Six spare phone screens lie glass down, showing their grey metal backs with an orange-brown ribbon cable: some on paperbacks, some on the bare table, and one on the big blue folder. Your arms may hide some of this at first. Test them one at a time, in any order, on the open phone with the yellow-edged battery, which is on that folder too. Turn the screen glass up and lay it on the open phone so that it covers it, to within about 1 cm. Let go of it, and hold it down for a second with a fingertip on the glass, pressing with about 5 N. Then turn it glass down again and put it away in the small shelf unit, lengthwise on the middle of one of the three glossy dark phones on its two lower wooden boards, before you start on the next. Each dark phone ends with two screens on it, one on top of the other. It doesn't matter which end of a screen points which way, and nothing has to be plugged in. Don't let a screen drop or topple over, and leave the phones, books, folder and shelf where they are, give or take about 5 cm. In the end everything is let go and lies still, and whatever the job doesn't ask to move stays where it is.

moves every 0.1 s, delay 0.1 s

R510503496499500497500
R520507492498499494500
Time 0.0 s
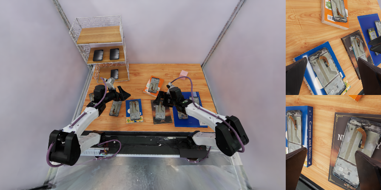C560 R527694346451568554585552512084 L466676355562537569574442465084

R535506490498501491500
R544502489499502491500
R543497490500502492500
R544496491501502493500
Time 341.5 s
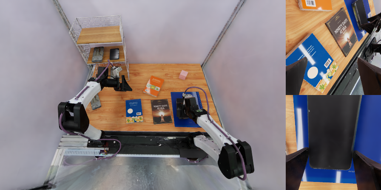C560 R574708331505585553600495500076 L472670361581550530558431457084

R500512495
R501511495
R500511495
R501511495
R500511495
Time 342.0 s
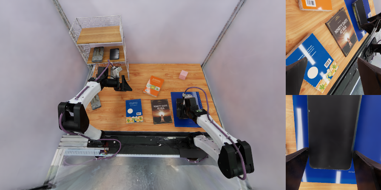C560 R574708331505585553600495500076 L472670361581550530558431457084

R501510495
R500506497
hold
hold
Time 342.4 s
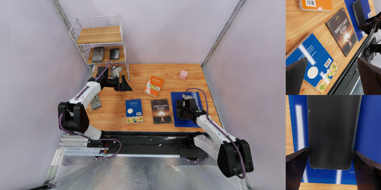C560 R575711329504586550600495499076 L472670361581550530558431457084

hold
hold
hold
hold
R501500499499500499514
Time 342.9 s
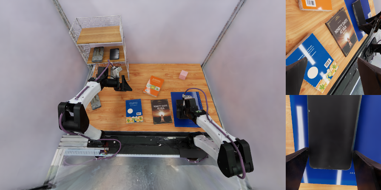C560 R574711329504586551600496500076 L472670361581550530558431457084

R501500500499500499509
R501499499499500500508
hold
R500491500
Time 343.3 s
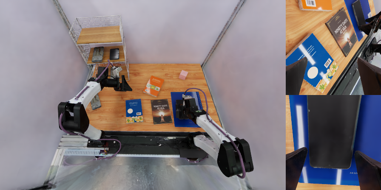C560 R574711329504586550600496500083 L472670361581550530558431457084

R499484501501500500500
R498474501
R497465503502501500500
R492466509502502500500
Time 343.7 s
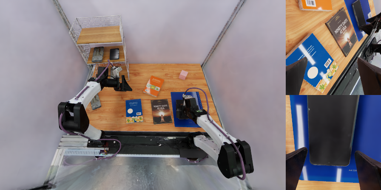C560 R575708329504586551600496500083 L472670361581550530558431457084

R487473512501503499500
R478488517500503500500
R475498521499504500500
R480501520500505500500
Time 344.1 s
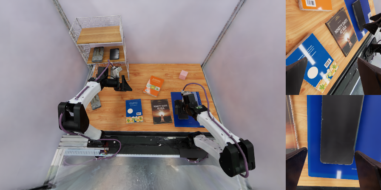C560 R569702333503586551600496502083 L472670361581550530558431457084

R482501521503504501500
R484499522505503501500
R487497520505503501500
R492500515504503501500
